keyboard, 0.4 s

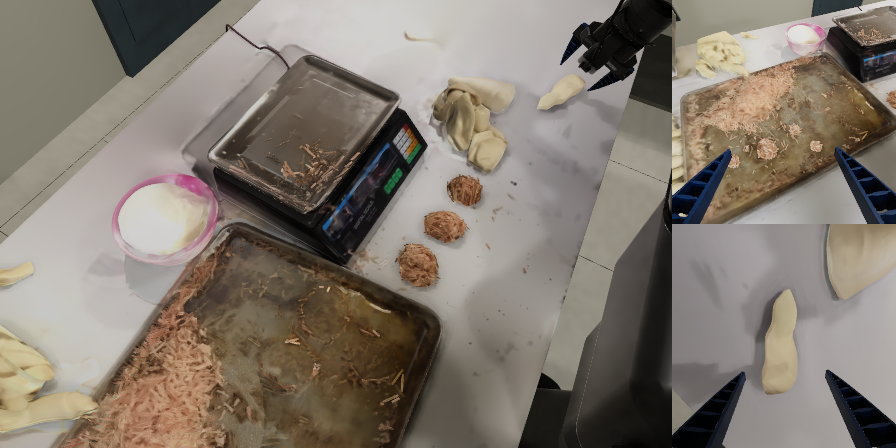R 548 696 814, -17 96 21, -68 -27 68, 80. L 4 501 -85, -51 58 63, 78 -1 63, 101. Camera 770, 2 86 52, 100 -2 0

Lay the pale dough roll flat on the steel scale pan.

R> d7 f2 w8 k8 q2 j8
